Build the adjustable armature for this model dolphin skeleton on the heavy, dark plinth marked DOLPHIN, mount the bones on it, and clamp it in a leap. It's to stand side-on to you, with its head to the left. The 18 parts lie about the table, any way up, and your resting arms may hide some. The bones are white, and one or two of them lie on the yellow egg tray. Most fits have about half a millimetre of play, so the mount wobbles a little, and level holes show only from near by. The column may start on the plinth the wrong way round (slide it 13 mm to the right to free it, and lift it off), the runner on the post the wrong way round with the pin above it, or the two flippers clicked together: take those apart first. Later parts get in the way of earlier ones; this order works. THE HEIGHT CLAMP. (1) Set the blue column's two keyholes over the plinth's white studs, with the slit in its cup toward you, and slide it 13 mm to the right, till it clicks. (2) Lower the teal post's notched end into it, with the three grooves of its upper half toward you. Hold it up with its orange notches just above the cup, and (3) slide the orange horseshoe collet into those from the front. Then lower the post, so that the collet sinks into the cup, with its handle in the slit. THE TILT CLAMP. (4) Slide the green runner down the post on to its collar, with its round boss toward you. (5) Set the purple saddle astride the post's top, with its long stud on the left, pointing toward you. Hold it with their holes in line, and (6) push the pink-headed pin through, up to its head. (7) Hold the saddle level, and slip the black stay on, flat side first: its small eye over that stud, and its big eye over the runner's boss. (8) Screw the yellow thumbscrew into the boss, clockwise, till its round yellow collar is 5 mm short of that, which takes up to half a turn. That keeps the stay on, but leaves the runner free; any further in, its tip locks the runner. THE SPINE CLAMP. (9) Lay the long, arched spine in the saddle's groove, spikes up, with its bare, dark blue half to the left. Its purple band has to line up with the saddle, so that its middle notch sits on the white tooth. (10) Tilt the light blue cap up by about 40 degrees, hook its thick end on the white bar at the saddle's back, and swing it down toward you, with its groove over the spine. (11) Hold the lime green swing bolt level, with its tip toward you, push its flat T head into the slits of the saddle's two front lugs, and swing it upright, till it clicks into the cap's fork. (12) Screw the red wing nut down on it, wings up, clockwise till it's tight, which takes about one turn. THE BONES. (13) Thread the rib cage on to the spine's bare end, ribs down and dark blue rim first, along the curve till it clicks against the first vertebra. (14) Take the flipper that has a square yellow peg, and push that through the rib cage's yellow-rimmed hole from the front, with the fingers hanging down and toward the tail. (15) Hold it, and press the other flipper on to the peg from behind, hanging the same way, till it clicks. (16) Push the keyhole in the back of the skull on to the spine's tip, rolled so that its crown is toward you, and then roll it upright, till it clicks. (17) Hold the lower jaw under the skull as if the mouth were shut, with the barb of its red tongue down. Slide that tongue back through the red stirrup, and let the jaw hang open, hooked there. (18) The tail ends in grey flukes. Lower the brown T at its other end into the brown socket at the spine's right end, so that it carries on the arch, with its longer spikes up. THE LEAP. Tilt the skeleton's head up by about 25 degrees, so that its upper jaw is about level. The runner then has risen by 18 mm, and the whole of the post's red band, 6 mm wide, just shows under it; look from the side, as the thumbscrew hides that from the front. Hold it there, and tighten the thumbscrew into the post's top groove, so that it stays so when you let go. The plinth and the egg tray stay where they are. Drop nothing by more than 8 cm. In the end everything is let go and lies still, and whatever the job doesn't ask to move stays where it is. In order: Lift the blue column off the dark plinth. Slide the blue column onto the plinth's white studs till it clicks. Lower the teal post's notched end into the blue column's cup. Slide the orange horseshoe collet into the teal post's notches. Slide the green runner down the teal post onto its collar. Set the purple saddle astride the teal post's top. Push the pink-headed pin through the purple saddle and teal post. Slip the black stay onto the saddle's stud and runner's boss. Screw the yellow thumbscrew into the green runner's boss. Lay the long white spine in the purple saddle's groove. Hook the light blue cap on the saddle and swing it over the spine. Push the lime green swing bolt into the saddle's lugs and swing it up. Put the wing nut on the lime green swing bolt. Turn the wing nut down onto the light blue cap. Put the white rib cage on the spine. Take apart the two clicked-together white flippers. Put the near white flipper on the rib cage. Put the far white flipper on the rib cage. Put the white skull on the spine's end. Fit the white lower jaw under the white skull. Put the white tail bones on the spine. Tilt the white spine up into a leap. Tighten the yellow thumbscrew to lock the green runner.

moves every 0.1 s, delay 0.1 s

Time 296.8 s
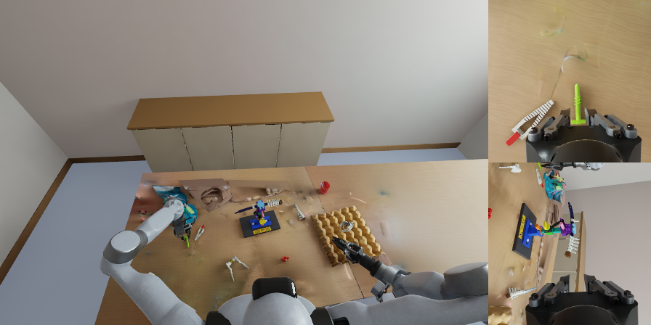C549 R594753356435519573491402517023e632647277 L415821382505600492406502466023e393692315

L500508498
L499508498
L499508498e506499506
L499507498e506497507
L498503498499500501476
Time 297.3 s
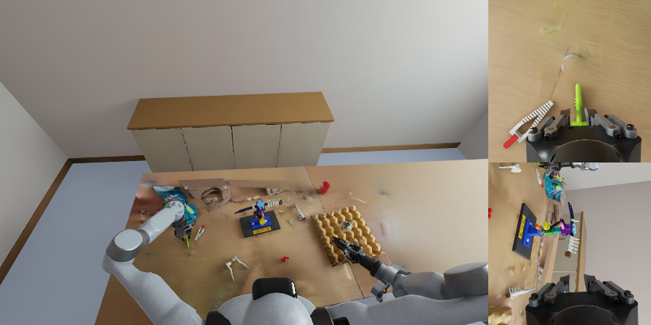C549 R594753356435519573491402517023e632647277 L416824382505600492406502466023e394693317

L498501499499500500476
L499500500500500500486
L499501499500500500494
L500501498499500500494
L500501498499500500494
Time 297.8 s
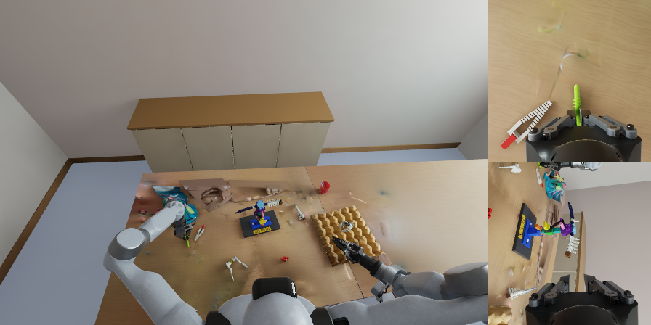C549 R594753356435519573491402517023e632647277 L415825382505600492406502466007e395692318

hold
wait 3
R486506499500499501500 L500492499
R472511499 L500484499
R466512498 L501480502
R466512497501498502500 L504481501
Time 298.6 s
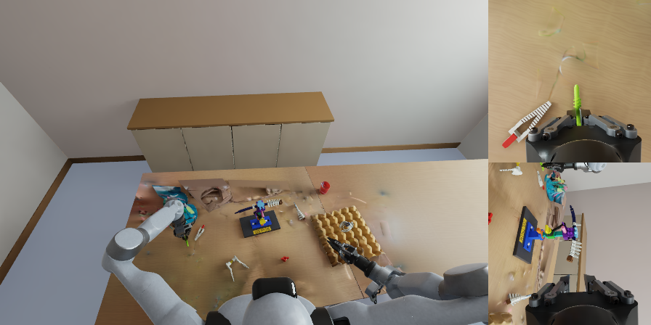C549 R587756356434519573491402517023e634650277 L415821382505599491406501466007e395690317

R465513497501498502500 L507481500
R467512498 L508482500
R467511498500499502500 L519485498
R466512498 L530488495500501499494e506486503
R466512497501499502500 L537489494e508487505
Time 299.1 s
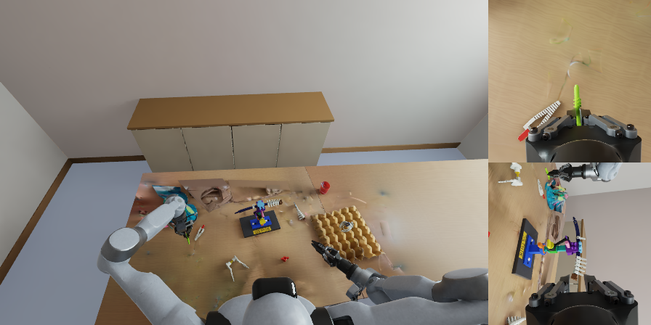C549 R571763355433517572493402516023e641661277 L420813381505599491406502466007e395685315

R466511497501498502500 L536488495
R467511498 L536488494500502500494
R467510498501499502500 L538488495
R466510498501499503500 L538488495500502499494
R467512498 L538488495
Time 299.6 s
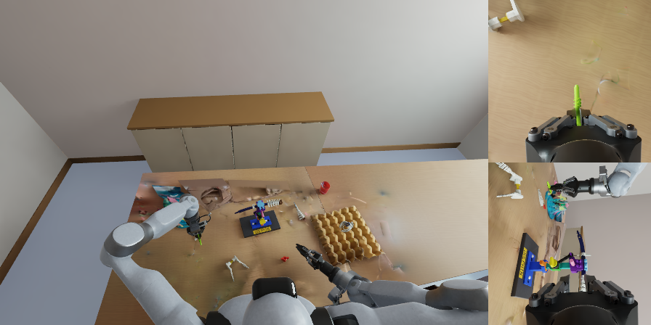C549 R554770354431514571494401515023e648679274 L438808377505599490406502467007e399680318

R468511499501499502500 L537488496e505499505
R468510499 L537488495500502499494e504501505
R469511500501500501500 L539489494
R469511499501499502500 L537489494
R469509500 L537488495500502499494
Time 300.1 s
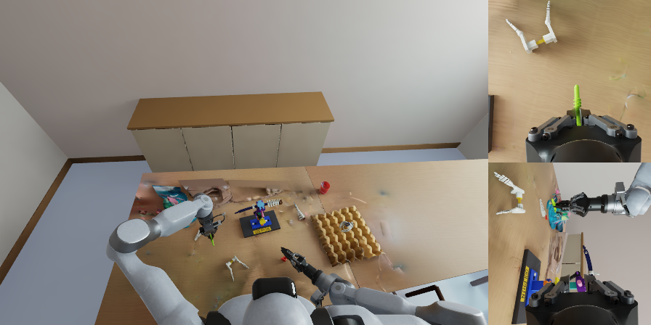C549 R537777353429512569496401514023e652707265 L455803375506599490405502468007e402678322

R470511500501500501500 L537488495
R469512499501500502500 L537488495500502499494e509501509
R470511504e482554486 L536488495e509503509
R471510509500499501500e480550490 L538489494
R473506512 L538489493500502499494
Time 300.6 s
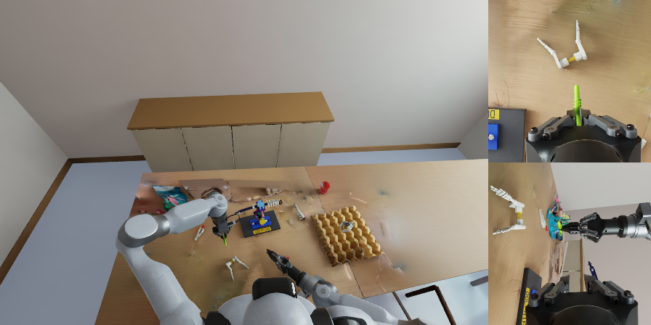C549 R520783354428510568498401513023e646735257 L475797371507599489405503470007e409677327

R485504508 L537488494
R495501502 L536488495
L536488495500502499494e514503510
L536488495e514505511
L537489495
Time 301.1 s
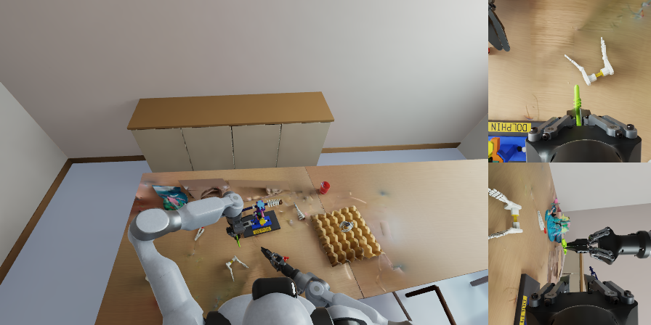C549 R516784356428509569499401512023e642744256 L492792368507599488404504473007e417676332

L534489496
L522493498
L517493499500501499494
L517493499
L518493499
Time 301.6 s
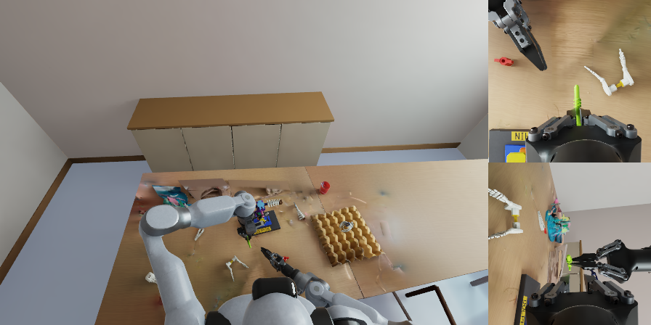C549 R516784356428509568499401512023e642744256 L503789366508599488404504473007e424676336

L514495499
L511495500
L509495500
L508496501
L507497501
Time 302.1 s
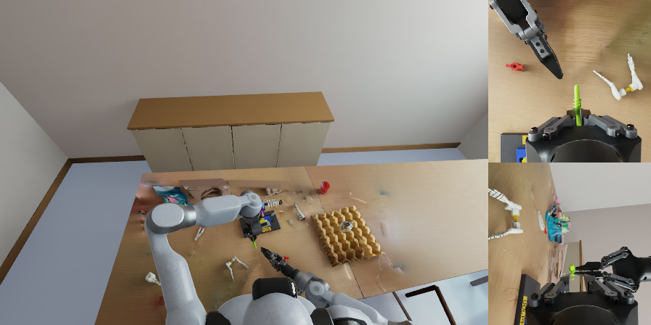C549 R516784356428509568498401512023e642744256 L509787365508599488404504474007e428675337

L507497501
L506497500500501500494
L506496500
L505497500
L503498501
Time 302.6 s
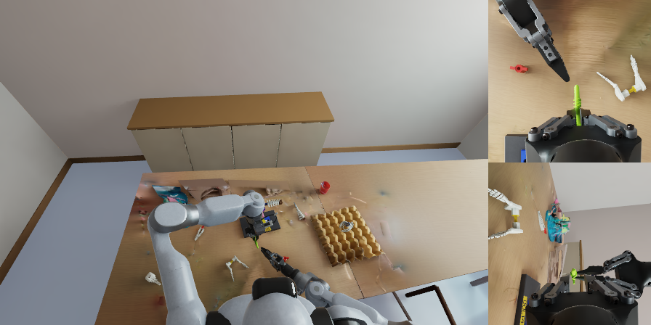C549 R516784356428509568498401512023e642744256 L512786364507599487403504475007e430675338

L501498501
L501498501
L501498501
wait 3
R495502504
R491504508501501501500
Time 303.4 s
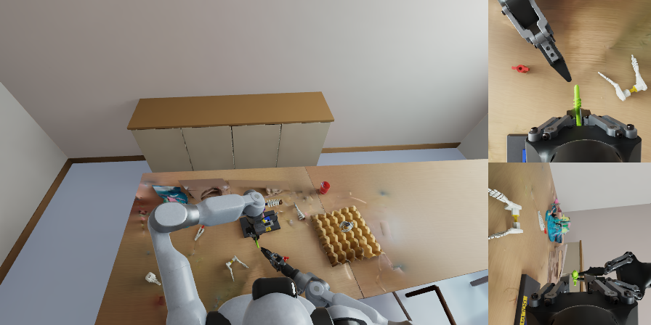C549 R516784356428510568498401512023e641744257 L512786365508599488403504475007e430675338

R491503509
R494503506
R495501505
R495500504
R495500504
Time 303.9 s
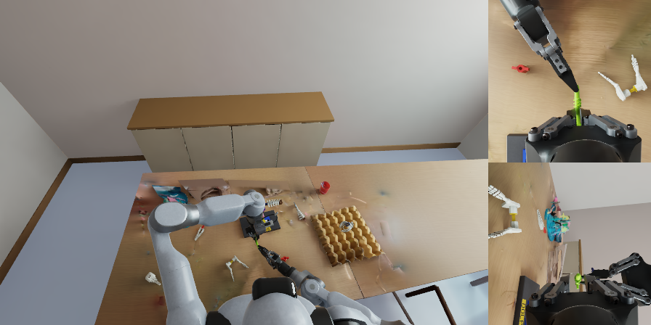C549 R512786360428508569499401511023e638750257 L512786365508599488403504475007e430675338

R495500504
R496500504
R496500504
R497500503
R498499501500500500476
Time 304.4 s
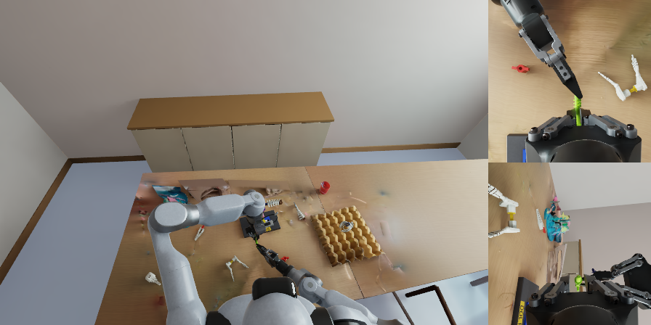C549 R510786362428508569499401511023e636753258 L512786365508599488403504475007e430675338

R499499500500500500476
R499499500500500501486
R500501500499500500493
R500501500499501500493
R501501500500501500493
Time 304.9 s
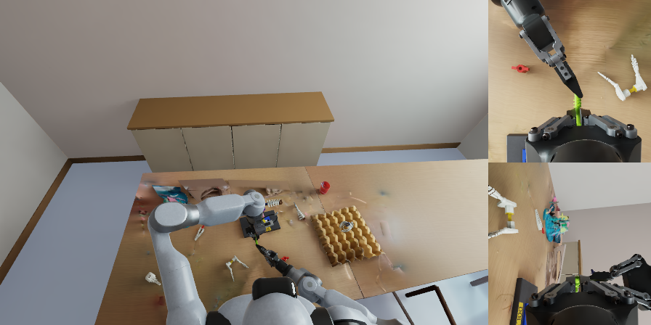C549 R510785362428508569499401511007e636753259 L512786365508599488403504475007e430675338

hold
hold
hold
hold
L500500500500500500514
L500500500500500500512
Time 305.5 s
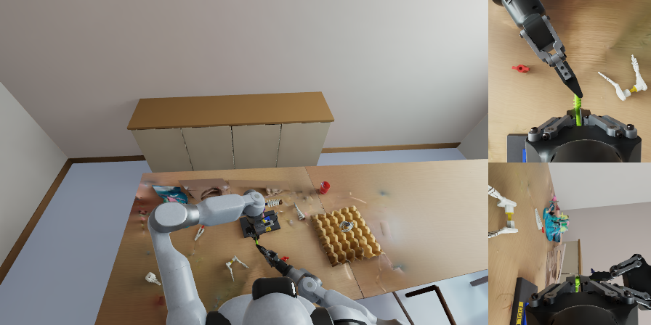C549 R510786362428508569500401511007e636753258 L512786365508599488403504475007e430675338

L500501500500500500510
R499498501
R499498501
R499498500
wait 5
L499489501
L499478502
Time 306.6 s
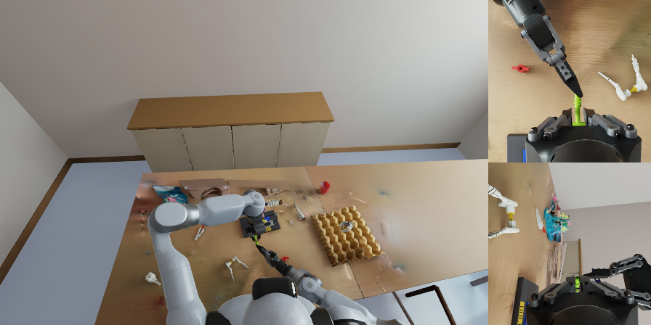C549 R510786362429508569499401511007e636753258 L512786365508599487403504475018e430674338

L499470505
L499470505
R507493512 L490480501501496498500
R514486523502501501493 L482489498501493496500
R519483529504501501493 L477494494500492496500
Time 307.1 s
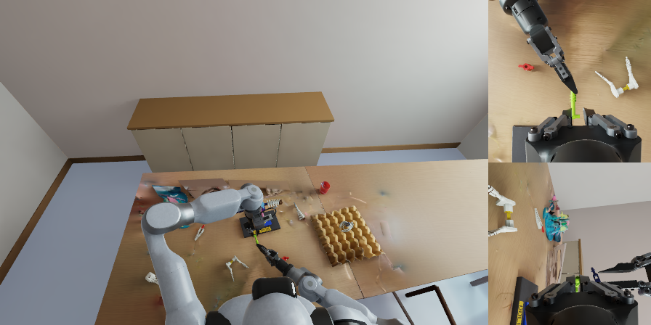C549 R511784364429508570500401511007e636753259 L509775366510599489405506471018e425670334

R518486528503501500493 L475496492500491496500
R520485530503502500493 L471498491500489495500
R518485528503502500493 L470500490500489495500
R512489532503501500493 L469500489500489495500
R506492536 L468499489500488494500
